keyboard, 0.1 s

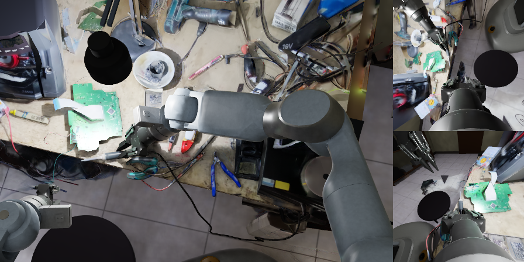R -212 1304 311, -63 75 -19, -15 12 98, 18. L -343 1207 184, 0 94 34, 1 34 -94, 28. Camera 1318, 0 96 28, 100 0 0

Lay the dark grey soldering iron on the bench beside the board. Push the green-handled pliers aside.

R> x18
